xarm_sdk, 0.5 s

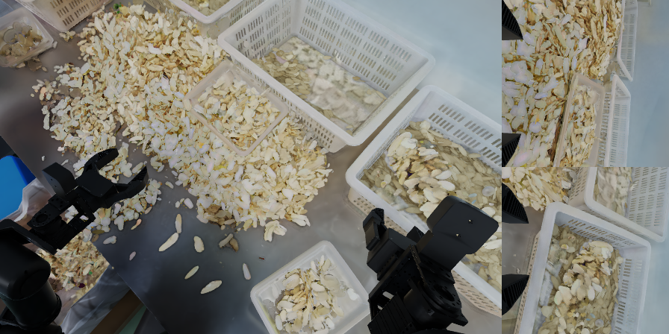R 498 -361 320, 68 -12 -72, -17 -99 0, 57. L 471 227 186, 95 -14 -29, -14 -99 2, 94. Camera 312 -155 815, 36 15 -92, 38 -93 0
right.set_servo_cartesian([498.0, -361.0, 319.7, 179.7, -43.9, -9.7])
right.set_gripper_position(510)
left.set_servo_cartesian([471.2, 226.9, 186.3, 175.6, -73.2, -4.1])
left.set_gripper_position(850)

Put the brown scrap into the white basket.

right.set_servo_cartesian([494.9, -466.8, 150.7, 182.1, -37.9, -18.4])
right.set_gripper_position(513)
